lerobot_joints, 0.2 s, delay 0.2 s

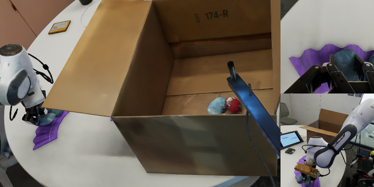R joints 25 50 7 -97 26 151 92, 566 393 39, -5 32 -95, 100 9 -2, 38. Camera -4 -561 871, 56 48 -67, 31 -88 -36
{"j1.pos": 25.3, "j2.pos": 49.7, "j3.pos": 7.0, "j4.pos": -96.8, "j5.pos": 25.6, "j6.pos": 151.0, "j7.pos": 91.9, "grip.pos": 43}

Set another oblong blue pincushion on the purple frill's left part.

{"j1.pos": 24.4, "j2.pos": 51.7, "j3.pos": 8.4, "j4.pos": -95.9, "j5.pos": 26.6, "j6.pos": 152.9, "j7.pos": 90.4, "grip.pos": 0}
